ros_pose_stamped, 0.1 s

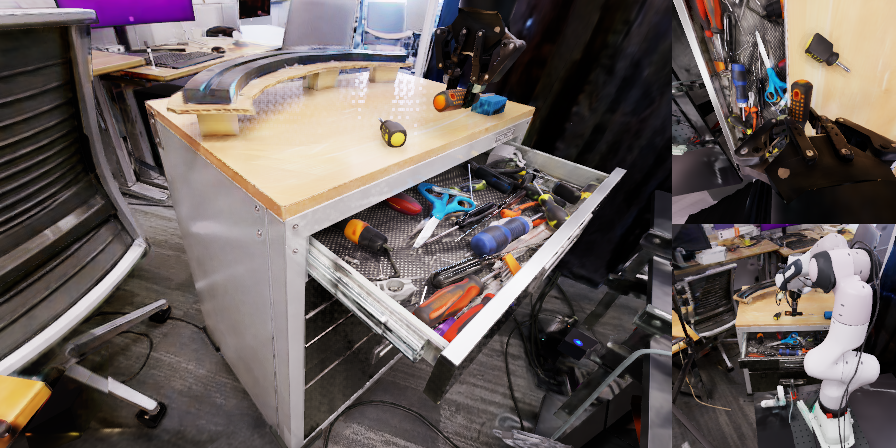R 554 68 70, 2 1 -100, 99 -15 2, 28. Camera 341 602 201, 52 -62 -59, -74 -67 6
pose: {position: {x: 0.5541, y: 0.0677, z: 0.0704}, orientation: {x: 0.760, y: 0.650, z: 0.009, w: 0.002}}
gripper: {position: 0.0276}

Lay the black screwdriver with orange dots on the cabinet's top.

pose: {position: {x: 0.6039, y: 0.0311, z: 0.0427}, orientation: {x: 0.741, y: 0.672, z: 0.000, w: -0.001}}
gripper: {position: 0.0003}
